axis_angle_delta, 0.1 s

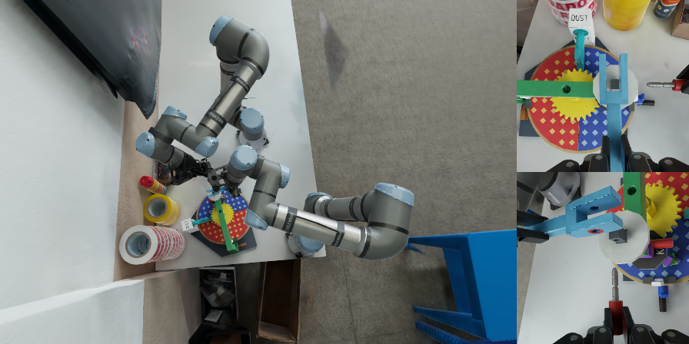R 290 -117 308, -43 33 -84, 87 -11 -48, 13. L 232 -22 342, 28 -3 -96, -9 -100 0, 13. Camera 219 244 1429, -11 -24 -96, -91 42 0

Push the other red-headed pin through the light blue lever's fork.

right position: 0.0 0.6 -0.3; rotation: 0.80 -0.29 0.53 0.1; gripper: 0.0
left position: -0.1 -0.1 -0.6; rotation: -0.04 0.03 -1.00 0.8; gripper: 0.0
